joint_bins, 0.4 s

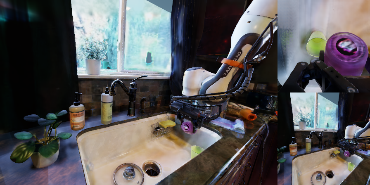R joints 31 10 -25 -148 -22 157 108, 451 22 11, 4 -20 -98, 99 13 2, 68. Camera 122 604 324, 81 -54 -20, -54 -84 7

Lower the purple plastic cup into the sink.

164 180 116 157 115 120 178 79
